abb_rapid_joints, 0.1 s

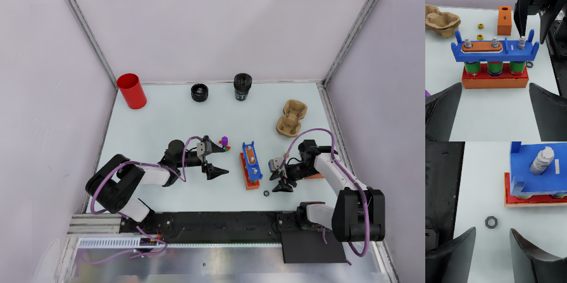R joints 0 68 35 -65 -52 -97, 134 -194 90, -9 78 -62, 100 9 -4, 45. L joints -37 87 22 61 47 3, 210 0 153, 11 -99 -4, -99 -11 1, 87. Camera -183 30 969, 51 1 -86, 0 -100 -2
T_ROB_R: MoveAbsJ [0.0,67.8,35.0,-65.4,-51.6,-97.5], vmax, fine, tool0;
T_ROB_R: g_MoveTo 45.0;
T_ROB_L: MoveAbsJ [-36.7,87.3,22.0,60.6,47.4,2.6], vmax, fine, tool0;
T_ROB_L: g_MoveTo 86.8;

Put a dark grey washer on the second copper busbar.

T_ROB_R: MoveAbsJ [-0.6,73.5,28.1,-57.6,-56.4,-106.3], vmax, fine, tool0;
T_ROB_R: g_MoveTo 45.7;
T_ROB_L: g_MoveTo 87.6;
